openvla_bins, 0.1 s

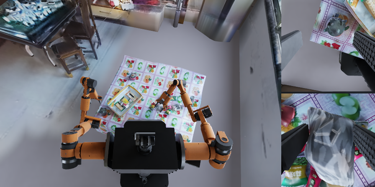R 160 143 1469, -36 71 61, -64 -66 39, 60. L -378 77 1353, 1 51 86, 100 -1 -1, 72. Camera 1418, -2 -49 -87

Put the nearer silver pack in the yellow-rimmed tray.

128 127 124 128 128 128 202 128 128 128 128 128 128 253
